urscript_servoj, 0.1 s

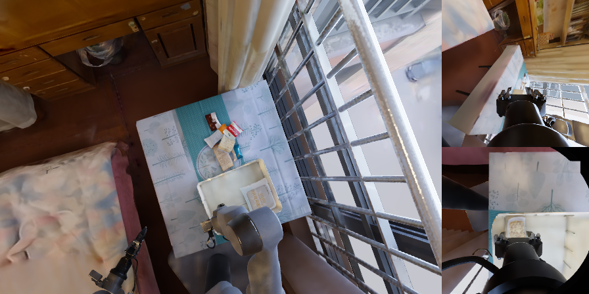R joints -110 -69 30 129 89 -14 -6, 239 -239 19, -11 2 -99, 95 -28 -11, 74. L joints 32 -20 22 -120 -151 21 -15, 416 48 156, 38 -82 -43, 18 -39 90, 46. Camera 413 -333 1361, 7 -6 -100, -62 -79 1
servoj([-1.9185, -1.2046, 0.5236, 2.2563, 1.5613, -0.2404, -0.0970]) # right
rq_move(40) # right
servoj([0.5505, -0.3423, 0.3842, -2.0897, -2.6357, 0.3584, -0.2612]) # left
rq_move(122) # left

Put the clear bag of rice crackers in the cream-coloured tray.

rq_move(41) # right
rq_move(121) # left
